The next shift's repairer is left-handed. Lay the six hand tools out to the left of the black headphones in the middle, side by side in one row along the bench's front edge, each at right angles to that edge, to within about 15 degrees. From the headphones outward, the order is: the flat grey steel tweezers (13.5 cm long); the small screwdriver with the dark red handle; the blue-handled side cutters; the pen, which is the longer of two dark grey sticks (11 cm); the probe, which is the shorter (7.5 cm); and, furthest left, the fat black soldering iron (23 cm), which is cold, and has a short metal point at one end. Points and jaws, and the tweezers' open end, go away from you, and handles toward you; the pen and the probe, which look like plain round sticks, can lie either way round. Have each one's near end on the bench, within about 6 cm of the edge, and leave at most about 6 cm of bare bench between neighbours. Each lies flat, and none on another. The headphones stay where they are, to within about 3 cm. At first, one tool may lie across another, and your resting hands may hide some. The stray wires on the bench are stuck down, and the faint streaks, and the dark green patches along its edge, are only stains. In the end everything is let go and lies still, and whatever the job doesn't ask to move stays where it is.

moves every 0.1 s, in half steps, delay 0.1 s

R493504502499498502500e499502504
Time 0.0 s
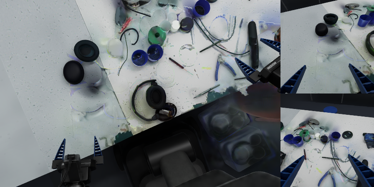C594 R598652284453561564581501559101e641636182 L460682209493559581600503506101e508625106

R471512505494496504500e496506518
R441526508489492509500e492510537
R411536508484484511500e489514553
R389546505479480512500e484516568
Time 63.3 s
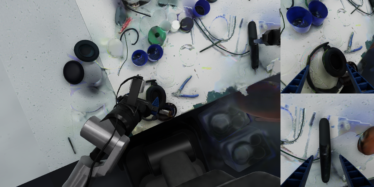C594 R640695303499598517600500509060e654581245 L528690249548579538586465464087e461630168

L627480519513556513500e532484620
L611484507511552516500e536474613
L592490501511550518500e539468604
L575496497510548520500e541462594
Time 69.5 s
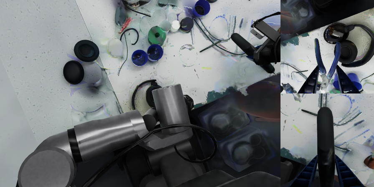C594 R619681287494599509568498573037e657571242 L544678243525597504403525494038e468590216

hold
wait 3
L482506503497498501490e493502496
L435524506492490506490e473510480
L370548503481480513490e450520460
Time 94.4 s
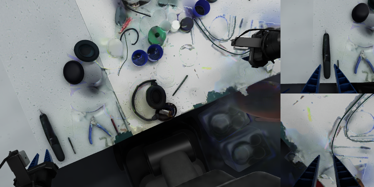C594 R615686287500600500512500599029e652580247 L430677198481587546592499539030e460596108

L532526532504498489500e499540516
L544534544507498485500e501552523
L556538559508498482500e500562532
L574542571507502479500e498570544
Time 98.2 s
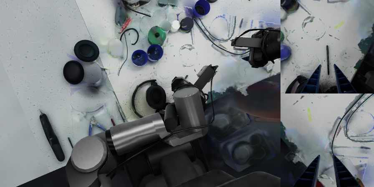C594 R615686287500600500512500599029e652580247 L559692257524591533580500440030e483619210

L502528501e504500501
L503528499e504500501
L500526500
L500526500
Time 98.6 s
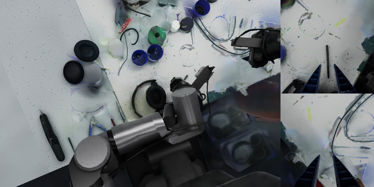C594 R615686287500600500512500599029e652580247 L559698258524591532580500440030e485620209

L501528498
L501528498
L500528500
L498528499
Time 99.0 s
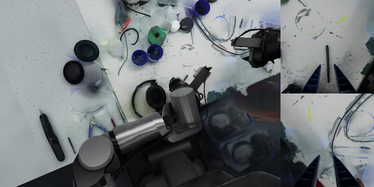C594 R615686287500600500512500599029e652580247 L559703258524591532580500440030e486622208

L501528498
L501528498
L501522498e504500501
L499518497e503496503
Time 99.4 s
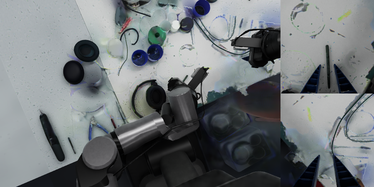C594 R615686287500600500512500599029e652580247 L559709257524591532580500440030e487624208

L500510500
L500508500
L502504501501498498470
L500502500500500500470
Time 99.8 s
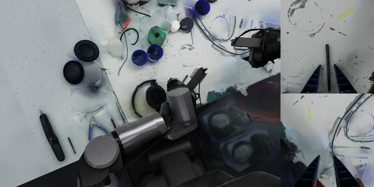C594 R615686287500600500512500599029e652580247 L559710258524591533580500440015e488623208

L501502498500500500484
L501502498500500500494
L501500498500500500494
L501500498500500500494
L501484498
L501464498
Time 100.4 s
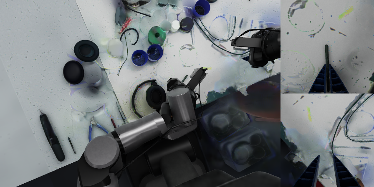C594 R615686287500600500512500599029e652580247 L559710257524592532579500439007e486623208

L478430495497486491494
L460406487493472483494
L437412475493468483494
L428424463492470485494
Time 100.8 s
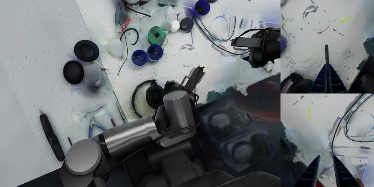C594 R615686287500600500512500599029e652580247 L552693254527590533588490453007e475619204

L416432460494468487494
L418432462496468488494e424496431
L451462475497484495494e459506453
L487490494
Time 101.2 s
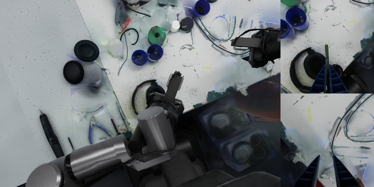C594 R615686287500600500512500599029e652580247 L539682247527590534594483470007e462617196

hold
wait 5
L496500499499498497494e496502492
L487504500499492496494e492508480
L470512503500484494494e483516461
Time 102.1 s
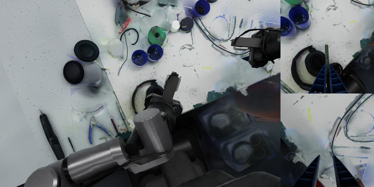C594 R615686287500600500512500599029e652580247 L537682246528590535594481473007e459619191

L453518503499478491494e478520440
L433526499499472489494e473522422
L413534490499466491494e470520406
L394540477497464495494e474514394
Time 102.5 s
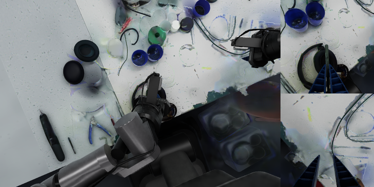C594 R615686287500600500512500599029e652580247 L524687246527588540596474492007e455622177

L380544467499462497494e477506385
L366548452497462503494e479496379
L356548433496464507494e485484379
L354542420496468511494e489472380
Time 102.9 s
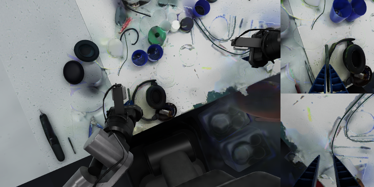C594 R615686287500600500512500599029e652580247 L497696238515588544595475518007e451622154

L356536408494472517494e493462388
L368528404494478519494e497454400
L379518401494482519494e498448411
L395510404494488519494e500446424
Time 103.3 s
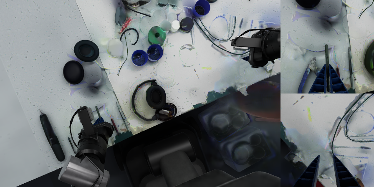C594 R615686287500600500512500599029e652580247 L469702218496591542593488535007e450614134

L412504416492492516494e500450441
L432500431494494513494e502456456
L451496450497498509494e502466469
L474496470498500506494e499478483
